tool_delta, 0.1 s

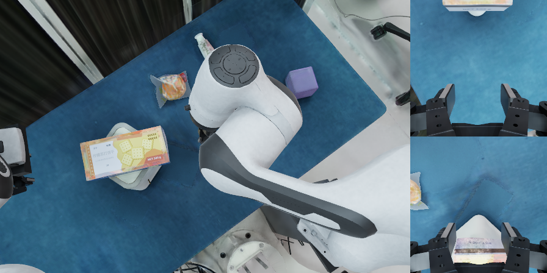R -10 787 185, -15 99 -3, 24 0 -97, 48. L -394 787 92, 4 100 0, 24 -1 -97, 48. Camera 1075, 0 98 20, 100 0 0

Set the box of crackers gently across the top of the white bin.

done
